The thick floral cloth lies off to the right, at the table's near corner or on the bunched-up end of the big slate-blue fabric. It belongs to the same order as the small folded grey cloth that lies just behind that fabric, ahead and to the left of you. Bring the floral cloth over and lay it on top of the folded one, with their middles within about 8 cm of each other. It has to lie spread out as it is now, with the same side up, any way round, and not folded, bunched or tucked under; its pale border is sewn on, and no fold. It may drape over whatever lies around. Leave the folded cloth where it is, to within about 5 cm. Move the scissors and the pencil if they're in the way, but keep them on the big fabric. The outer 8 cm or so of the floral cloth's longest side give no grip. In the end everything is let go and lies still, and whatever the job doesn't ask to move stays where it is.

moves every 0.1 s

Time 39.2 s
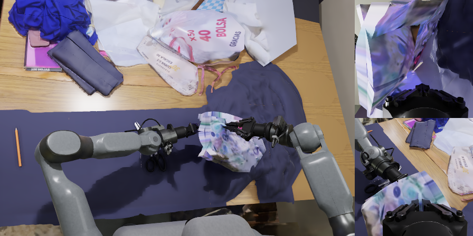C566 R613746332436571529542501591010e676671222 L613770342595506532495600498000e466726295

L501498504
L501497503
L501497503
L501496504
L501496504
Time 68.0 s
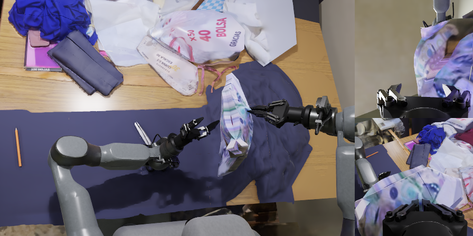C566 R614699332435569531543500590010e659655219 L590712328546417531585551510088e471745295

hold
hold
hold
hold
hold
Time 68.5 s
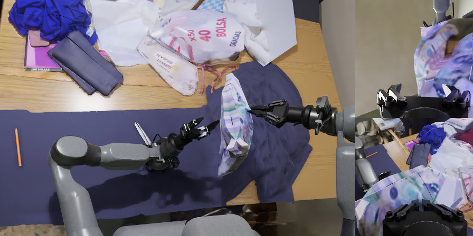C566 R614699332435569531543500590010e659655219 L590712328546417531585551510088e471745295

hold
hold
hold
hold
hold
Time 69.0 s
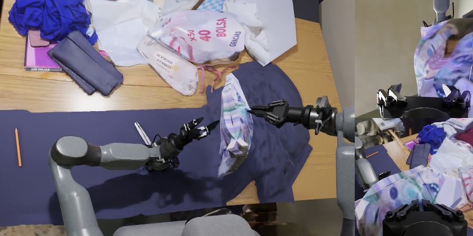C566 R614699332435569531543500590010e659655219 L590712328546417531585551510088e471745295

hold
hold
hold
hold
hold
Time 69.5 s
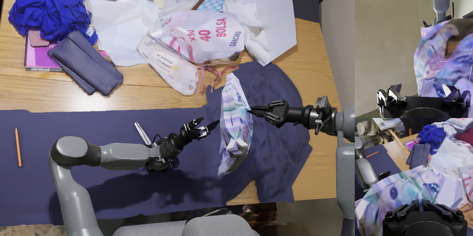C566 R614699332435569531543500590010e659655219 L590712328546417531585551510088e471745295

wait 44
L501498500
L502497501
L503496501
L504495502
L504495501
L504495501
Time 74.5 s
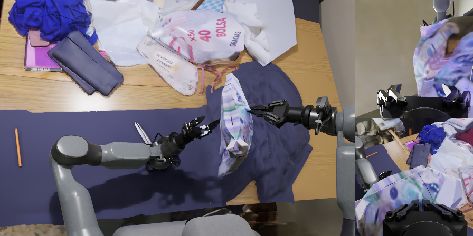C566 R614699332435569531543500590010e659655219 L591711329546417531585551510088e472744295

L504495501
L504495501
L504495501e502503500
L504495501e502503500
L503496501
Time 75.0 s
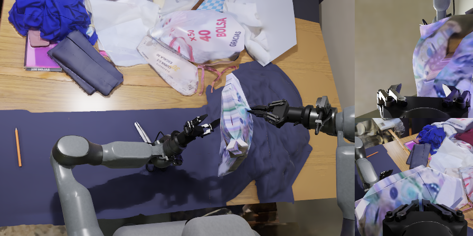C566 R614699332435569531543500590010e659655219 L592709330546417531585551510088e473744295

L504496501
L504496501
L503496501
L503495501
L503495501
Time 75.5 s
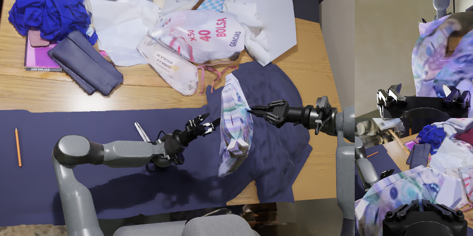C566 R614699332435569531543500590010e659655219 L593707331546417531585552510088e474744296

L503494501
L504495501
L504494501
L504495501
L503495501
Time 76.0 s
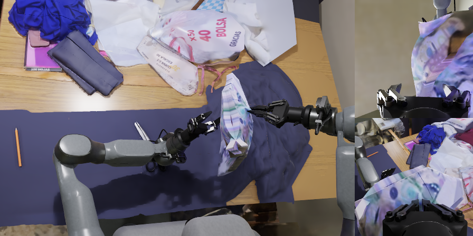C566 R614699332435569531543500590010e659655219 L595705332546417531585551510088e475743296

L503495501
L503494501
L504494501
L503496500
L503496500
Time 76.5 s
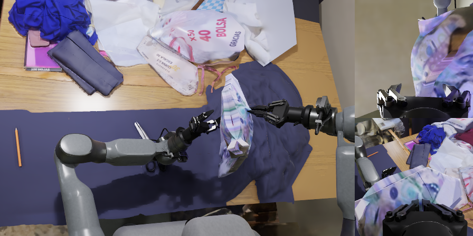C566 R614699332435569531543500590010e659655219 L596703333546417531585551510088e476742297

L503495501
L503494501
L503494500
L503495500
L503494500
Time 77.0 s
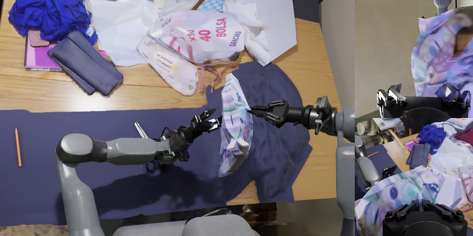C566 R614699332435569531543500590010e659655219 L597702333546417531585551510088e476742297

L503494501
L503495500
L501496500500500500487
L500495500500500500487
L498496499500500500477
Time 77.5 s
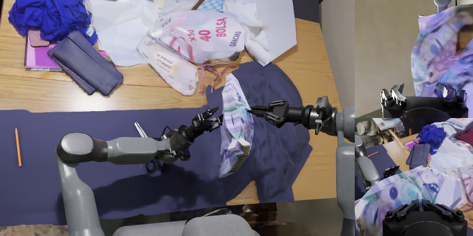C566 R614699332435569531543500590010e659655219 L597700334547417532585552510075e476741297

L496497498501500499484
L496499497501500499490
L496499497500500500484
L496500498500500500486
L497498498500500500479
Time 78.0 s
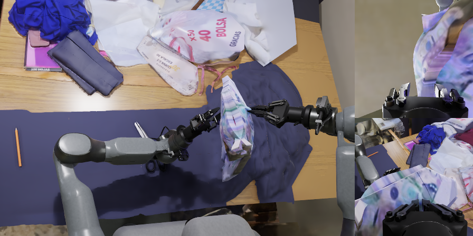C566 R614699332435569531543500590010e659655219 L595700334546417531585551510049e475741297

L498496499500500500486
L499496499500501500491
L500497499
L500498499
L500498499
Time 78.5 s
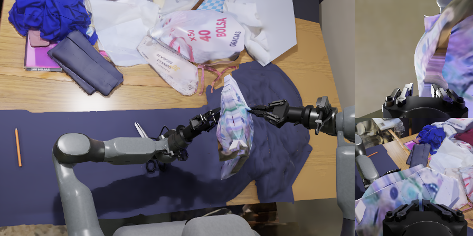C566 R614699332435569531543500590010e659655219 L595699333547417531585552510038e474740297

L500498499
hold
hold
hold
hold
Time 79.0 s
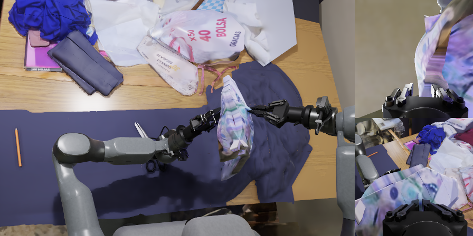C566 R614699332435569531543500590010e659655219 L595699333547417531585551510038e474740297

L500498500500500500489
L500496501500500500489
L499496501500499500465
L497496501500499499470
R502501500 L495495501501499499482
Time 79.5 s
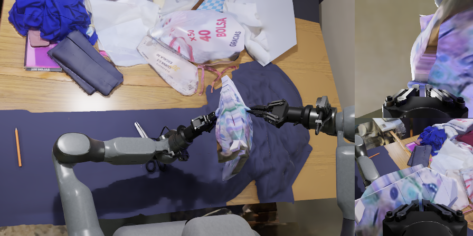C566 R613698331434568531542500591010e659655219 L596699333548418531584553509013e474739297

R503502501 L495495501501499498488
R504502501 L495495501501499498488
R504502501 L495496501501499498488
R504502501 L495496501
R504502501 L495496502
R504502501 L495496502
R504502501 L495496501
R504502501 L495496501
R504502501 L495496501
R504502501 L495496501
R504502501 L495496501
R504502501 L495496501
R504502501 L495496501
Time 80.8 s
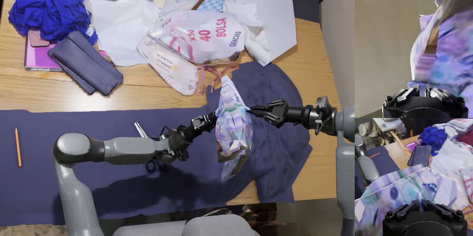C566 R613698331434568531542500591009e659655219 L596699333548418531584553509012e474739297

R504502501500501499533 L496496501
R504502501500501499533 L496496501
R503501501500500500526 L497497502500499504490
R500500500500500500508 L498498501499499509490
R506492497 L497497501498499513490
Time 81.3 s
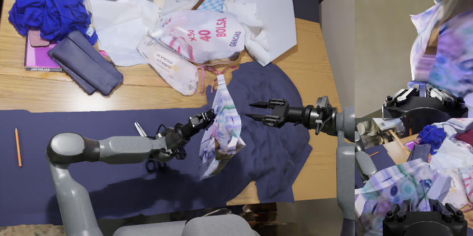C566 R614699332434569531543500590041e659655219 L594697335551420533582557511012e470736296

R513485493 L499498499497500516490
R520482492 L497496501498499519490
R522483492501502500500 L497495503498499520490e467454484
R531489491501505501500 L497495506497499522490
R540494489501508502500 L498496507497499523490
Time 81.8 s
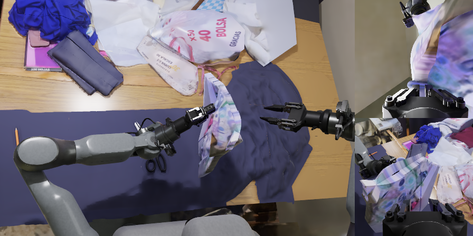C566 R626693328436569534547500588041e660656216 L593697339576449540553584506012e453714287

R546498488501509502500e515516477 L496494509498498523490
R546499487501509502500 L496495511498498523490
R542501488501509502500 L496495512498499522490
R538502489500508502500 L496496514498498521490
R532505491500507501500 L496496517498498519490
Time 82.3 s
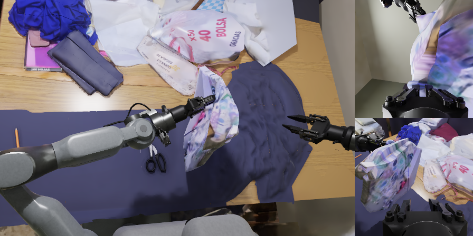C566 R646694324440567545560500580041e665661207 L591697344588483544519598501012e445696276

R528506492500506501500 L496495516498498517490
R515503495500503501500e494496496 L496496515499498514490
R505500498e492493499 L498496512500499511490
L499499508500499506490
L499498504
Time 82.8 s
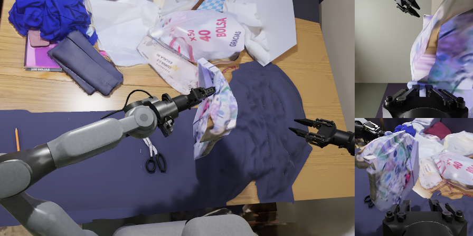C566 R653695322442566548564500577041e663660205 L590695350589504546497600499012e446685271

hold
hold
hold
hold
hold
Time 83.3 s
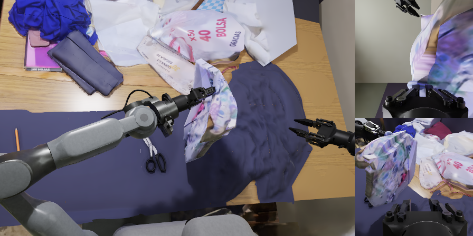C566 R653695322442566548564500577041e663660205 L590695350588504546496600498012e446685271

hold
hold
hold
hold
hold
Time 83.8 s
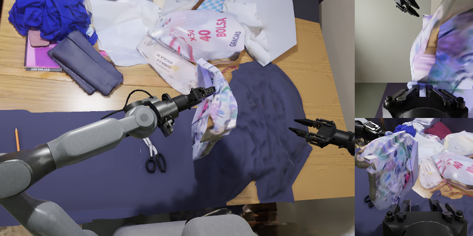C566 R653695322442566548564500577041e663660205 L589695350588504547496600498012e446685271

hold
hold
hold
hold
hold
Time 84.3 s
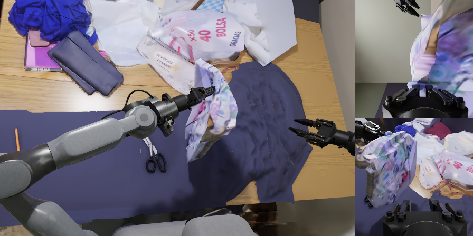C566 R653695322442566548564500577041e663660205 L589695350588504547496600498012e446685271

hold
hold
hold
hold
hold
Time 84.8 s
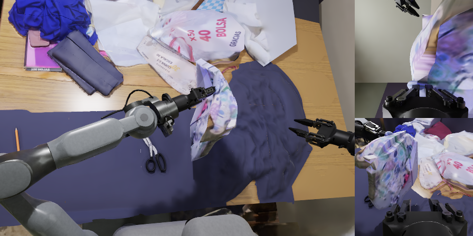C566 R653695322442566548564500577041e663660205 L589695350588504547496600498012e446685271

hold
hold
hold
hold
hold
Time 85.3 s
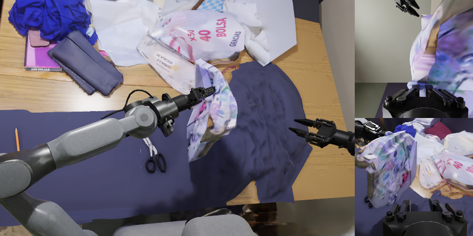C566 R653695322442566548564500577041e663660205 L589695350588504547496600498012e446685271

hold
hold
hold
hold
hold
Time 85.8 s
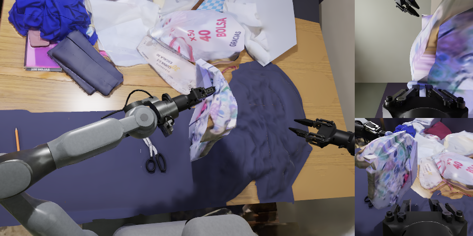C566 R653695322442566548564500577041e663660205 L589695350588504547496600498012e446685271

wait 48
L492498509499499501490
L485495518498498501490
L475493531499496501490
L470495537500495501490
L464497546500493500490
